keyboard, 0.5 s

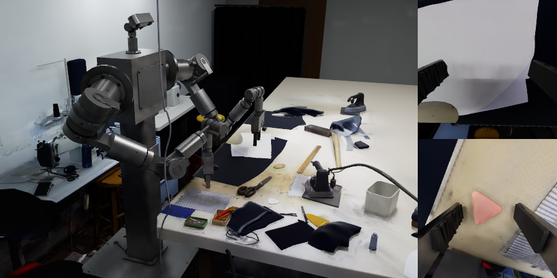R -7 866 1750, 0 100 0, 9 0 -100, 62. L 281 812 2189, -1 100 0, -31 0 -95, 96. Camera 886, 0 34 94, 100 0 0

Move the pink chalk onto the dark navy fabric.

R> r29 z25
